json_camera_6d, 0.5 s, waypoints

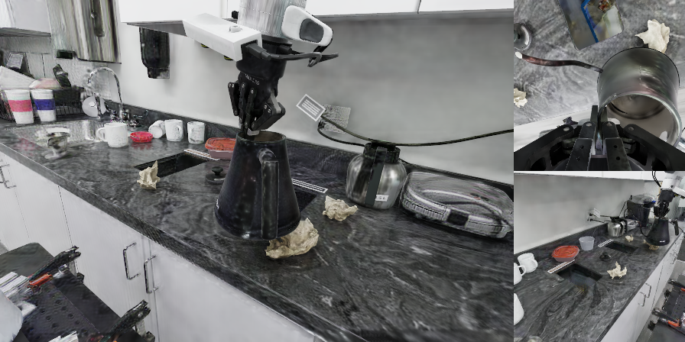R -18 -58 453, -20 82 54, 57 55 -61, 5. Camera 335, 7 -93 -36
{"arm": {"position": [-0.018, -0.058, 0.453], "rotation": [0.797, -0.189, 0.574, 0.571, 0.546, -0.613], "gripper": 0.005}}

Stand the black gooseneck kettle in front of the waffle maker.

{"arm": {"position": [0.180, -0.023, 0.431], "rotation": [0.788, -0.171, 0.592, 0.573, 0.556, -0.602], "gripper": 0.000}}
